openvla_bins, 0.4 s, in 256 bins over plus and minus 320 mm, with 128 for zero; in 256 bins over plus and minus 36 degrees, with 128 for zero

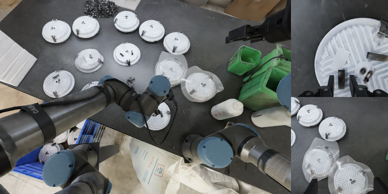R 323 -196 435, -7 -17 98, 100 -5 7, 88. L 32 58 728, -4 32 95, 45 85 -27, 28. Camera 760, 4 -32 -95

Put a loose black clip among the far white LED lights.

128 128 128 128 128 128 255 125 117 112 128 128 128 83
